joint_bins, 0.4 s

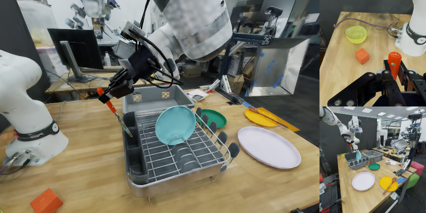R joints 28 33 21 -91 60 148 83, 520 636 325, -2 82 -57, 100 2 1, 17. Camera 180 578 496, 80 -24 -54, -28 -96 2

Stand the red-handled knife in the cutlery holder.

125 141 131 125 143 135 103 0
